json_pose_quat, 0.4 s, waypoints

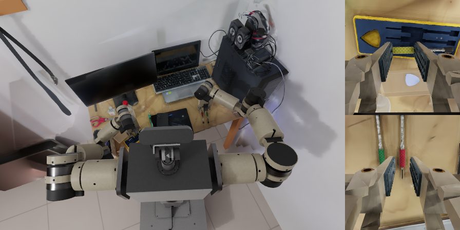R 490 -240 46, 0 0 -100, -1 100 0, 19. L 345 217 46, 0 -4 -100, -65 76 -3, 29. Camera -188 -18 1236, 49 -1 -87, -5 -100 -2
{"right": {"position": [0.490, -0.240, 0.046], "rotation": [0.002, -0.003, 1.000, -0.001], "gripper": 0.019}, "left": {"position": [0.345, 0.217, 0.046], "rotation": [0.008, 0.346, -0.938, 0.020], "gripper": 0.029}}

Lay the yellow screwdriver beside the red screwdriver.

{"right": {"gripper": 0.020}, "left": {"position": [0.384, 0.153, 0.084], "rotation": [0.097, 0.582, -0.796, 0.137], "gripper": 0.000}}
